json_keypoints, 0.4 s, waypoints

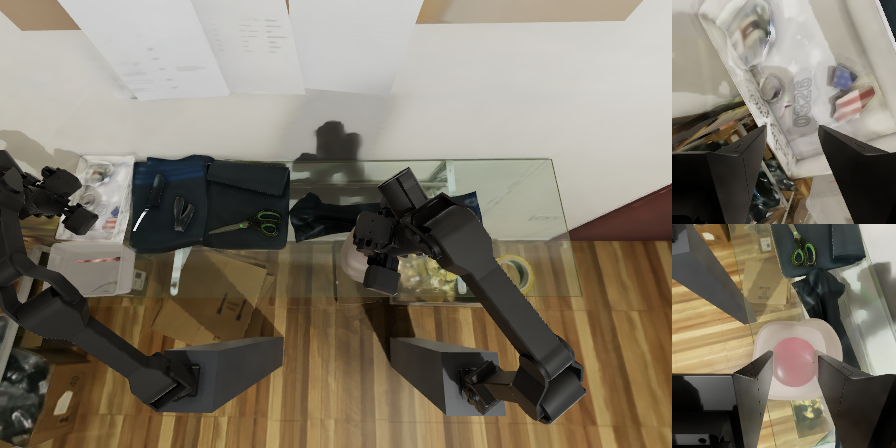R 287 -92 228, 10 43 -90, 97 -23 -1, 32. L 422 675 93, 23 25 -94, -49 -80 -33, 47. Camera 135 -37 861, 30 2 -95, 0 -100 -2
{"right": {"points": [275.7, -144.3, 335.4, 262.2, -86.3, 228.1, 312.6, -98.4, 227.7]}, "left": {"points": [394.3, 644.7, 205.4, 405.4, 647.6, 81.4, 438.4, 701.7, 103.8]}}

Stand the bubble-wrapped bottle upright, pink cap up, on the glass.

{"right": {"points": [276.8, -144.3, 333.1, 246.0, -83.3, 225.4, 329.7, -103.8, 224.4]}, "left": {"points": [394.2, 645.4, 206.1, 404.8, 647.4, 81.8, 438.4, 702.8, 104.5]}}
